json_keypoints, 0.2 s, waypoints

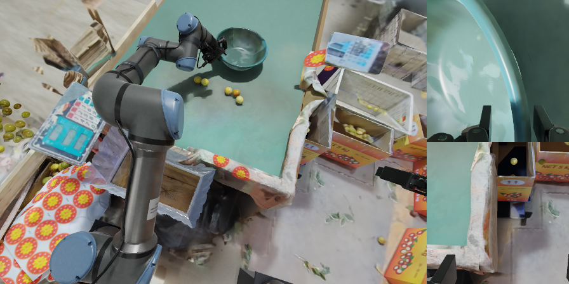R 377 -367 826, 49 1 -87, -3 -100 -2, 87. L 950 157 469, 47 -42 -78, -54 56 -63, 36. Camera 146 36 1240, 40 3 -91, 28 -95 9
{"right": {"points": [318.0, -368.1, 930.7, 378.5, -313.6, 827.5, 375.6, -421.0, 825.0]}, "left": {"points": [893.6, 208.0, 562.4, 934.4, 172.8, 451.6, 964.7, 141.6, 486.7]}}

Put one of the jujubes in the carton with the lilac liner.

{"left": {"points": [887.5, 211.7, 567.3, 922.3, 182.1, 449.7, 964.4, 139.0, 498.6]}}
